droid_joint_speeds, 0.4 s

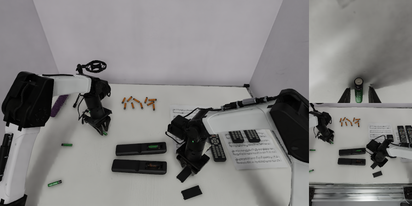R joints 51 112 71 -48 -2 96, 212 -128 15, -3 2 -100, 70 72 0, 43. L joints -20 131 101 -62 9 -75, 388 231 17, -11 -12 -99, 81 -58 -2, 26. Camera -176 7 670, 76 0 -65, 1 -100 2

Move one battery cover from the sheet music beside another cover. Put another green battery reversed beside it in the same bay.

[-0.01, -0.22, 0.25, -0.37, -0.01, -0.02, 0.53, 0.00, -0.14, 0.15, -0.17, 0.00, 0.00, 0.72]
